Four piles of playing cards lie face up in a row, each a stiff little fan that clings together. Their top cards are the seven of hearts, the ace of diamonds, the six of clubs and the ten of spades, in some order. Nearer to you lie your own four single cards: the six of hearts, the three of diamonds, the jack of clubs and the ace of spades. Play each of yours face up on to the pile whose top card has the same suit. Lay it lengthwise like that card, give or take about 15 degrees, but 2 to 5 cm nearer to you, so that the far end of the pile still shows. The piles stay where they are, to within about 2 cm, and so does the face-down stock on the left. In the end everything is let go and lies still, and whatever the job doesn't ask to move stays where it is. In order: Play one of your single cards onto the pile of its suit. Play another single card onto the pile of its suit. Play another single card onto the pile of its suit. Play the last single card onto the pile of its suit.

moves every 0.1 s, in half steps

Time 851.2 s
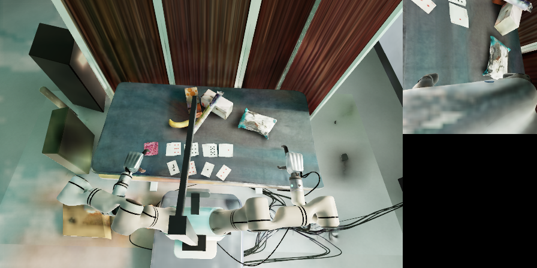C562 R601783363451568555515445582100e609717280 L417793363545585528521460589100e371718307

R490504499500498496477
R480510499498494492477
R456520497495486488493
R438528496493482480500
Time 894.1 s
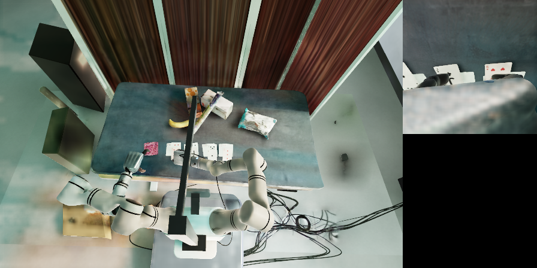C562 R468817376506597523401504510069e556731338 L417793363545585528521460589100e371718307

R556490463496508502500
R552492461494508502500
R554492465494510502500
R556492461494510504500
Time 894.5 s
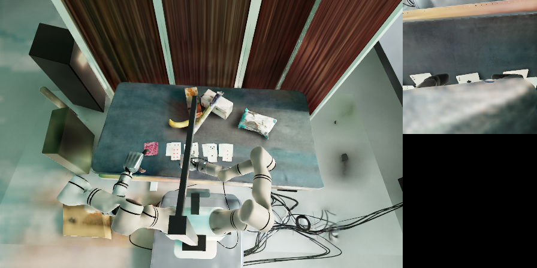C562 R477816368506598519401503515069e562727337 L417793363545585528521460589100e371718307

R552494463494508502500
R552494463496508502500
R554492461496508502500
R552496463494508502500
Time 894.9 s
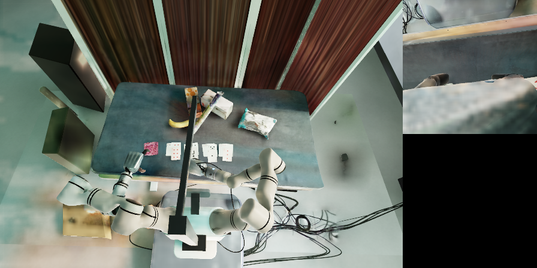C562 R489815359505599514402502521069e573726334 L417793363545585528521460589100e371718307

R550492465496506502500
R548492463496506502500
R542496467496506502500
R531496478498504502500
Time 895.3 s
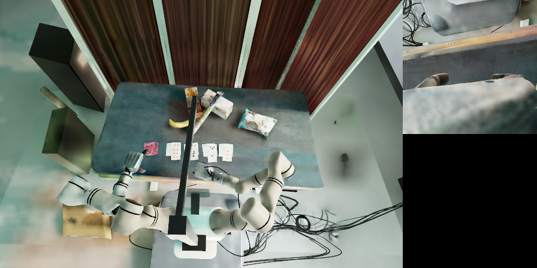C562 R497814353504599511403501525069e580725330 L417793363545585528521460589100e371718307

R525496482498504502500
R521496483
R517496485498502502500
R513496489
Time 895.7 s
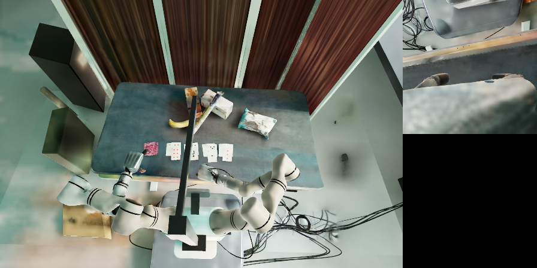C562 R502813349503600509404500527069e585725327 L417793363545585528521460589100e371718307

R512496491500502500500
R511498487
R509498489498502502500
R512498491
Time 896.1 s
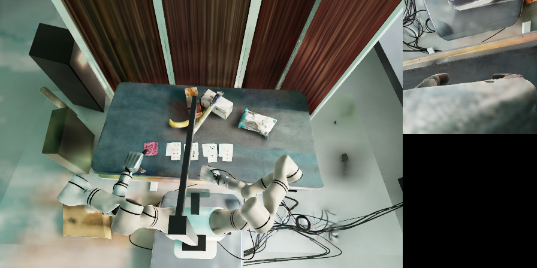C562 R505813347503600509404500528069e587725325 L417793363545585528521460589100e371718307

R508498494
R502498496
hold
hold
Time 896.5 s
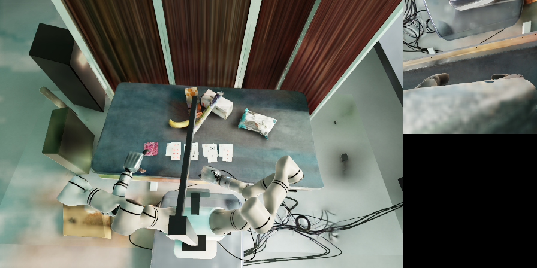C562 R505813347503600509404500528069e588724324 L417793363545585528521460589100e371718307

hold
hold
hold
hold
